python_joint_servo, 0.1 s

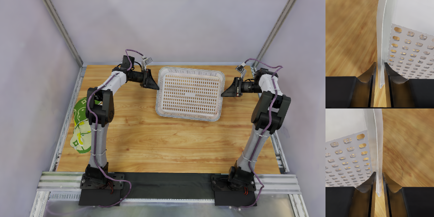R joints -19 128 105 -67 -67 -39, 429 -297 129, 29 87 -39, 49 -49 -72, 11. L joints -11 135 110 -30 63 -1, 476 60 125, 9 -93 -36, -58 -34 74, 11. Camera -162 11 975, 51 1 -86, 1 -100 -1
right.servo_j([-0.328, 2.242, 1.828, -1.170, -1.176, -0.685])
right.gripper.move(0.011)
left.servo_j([-0.190, 2.349, 1.927, -0.525, 1.106, -0.012])
left.gripper.move(0.011)

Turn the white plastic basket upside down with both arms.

right.servo_j([-0.371, 2.366, 1.860, -1.114, -1.188, -0.397])
right.gripper.move(0.005)
left.servo_j([-0.229, 2.480, 2.007, -0.455, 1.066, -0.360])
left.gripper.move(0.004)
